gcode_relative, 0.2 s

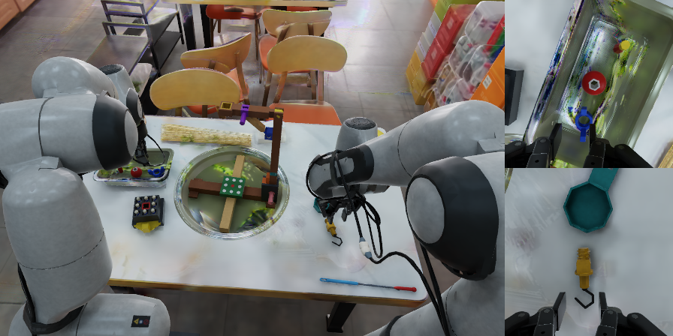R 406 -215 88, -12 -4 -99, 26 -97 0, 41. L 578 418 102, -2 -1 -100, 93 37 -2, 35. Camera -120 -2 952, 63 5 -78, 8 -100 0

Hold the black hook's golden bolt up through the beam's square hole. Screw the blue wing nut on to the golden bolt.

T1 G91 G1 X0.0 Y-0.3 Z-2.8 A-0.1 B0.1 C0.1 S40.9
T2 G91 G1 X0.0 Y0.7 Z-3.2 A0.0 B0.0 C0.0 S35.7
